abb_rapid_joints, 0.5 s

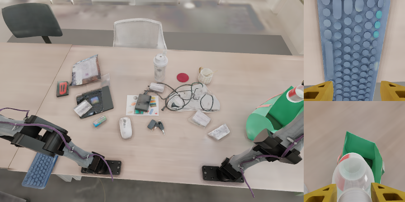R joints -42 97 145 -92 0 -2, 259 -540 438, 53 -48 -70, -65 -76 2, 28. L joints 78 102 85 -76 2 79, 70 618 131, 3 -5 -100, -2 -100 5, 42. Camera -139 36 912, 53 3 -85, 6 -100 0
T_ROB_R: MoveAbsJ [-41.6,97.5,145.0,-91.8,0.0,-1.8], vmax, fine, tool0;
T_ROB_R: g_MoveTo 28.1;
T_ROB_L: MoveAbsJ [78.0,102.0,85.5,-76.0,2.2,79.2], vmax, fine, tool0;
T_ROB_L: g_MoveTo 42.0;

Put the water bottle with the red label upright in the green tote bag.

T_ROB_R: MoveAbsJ [-44.5,99.4,147.2,-90.2,0.4,-1.3], vmax, fine, tool0;
T_ROB_R: g_MoveTo 4.9;
